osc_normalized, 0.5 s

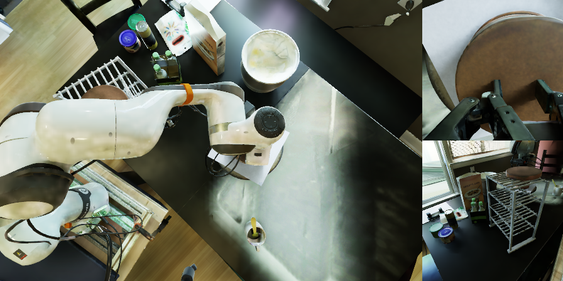R 555 -432 197, -2 -3 -100, 97 -24 -1, 44. Camera 430 -375 968, 7 9 -99, 54 -84 -4

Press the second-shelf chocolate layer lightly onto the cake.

[0.000, 0.000, 0.222, 0.000, 0.000, 0.000, 0.00]
